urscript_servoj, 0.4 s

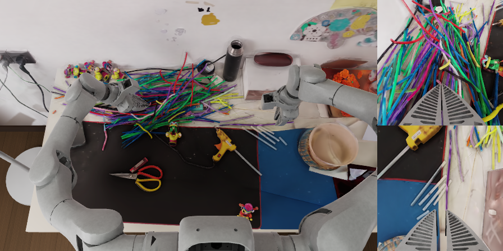R joints 56 -53 -130 -99 27 -35 55, 504 -294 82, 1 -1 -100, 100 3 0, 18. L joints 5 51 52 -70 -16 23 -62, 602 235 30, 21 -50 -84, -92 -39 0, 0. Camera -15 40 1256, 39 1 -92, 0 -100 -1
servoj([0.9716, -0.9189, -2.2678, -1.7353, 0.4669, -0.6044, 0.9547]) # right
rq_move(216) # right
servoj([0.0905, 0.8910, 0.9122, -1.2185, -0.2809, 0.3979, -1.0769]) # left
rq_move(255) # left

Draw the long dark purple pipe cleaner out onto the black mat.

servoj([0.8455, -0.8394, -2.2442, -1.5248, 0.4549, -0.4687, 0.9364]) # right
rq_move(213) # right
servoj([0.0903, 0.8903, 0.9150, -1.2179, -0.2779, 0.4004, -1.0767]) # left
